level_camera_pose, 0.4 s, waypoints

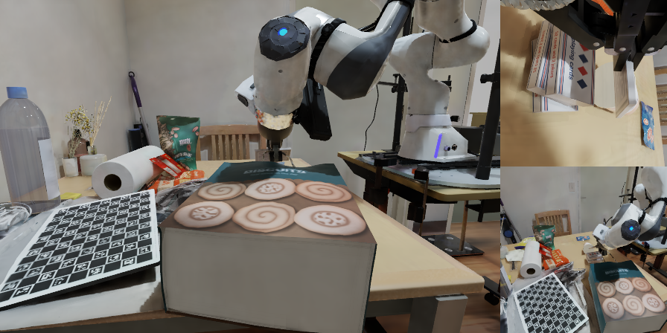R 56 110 681, 3 59 81, -3 -80 59, 6. Camera 230, 0 21 98, 100 1 0
R514527420503559581497420559006

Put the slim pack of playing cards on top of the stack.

R511532419500557582500418557000
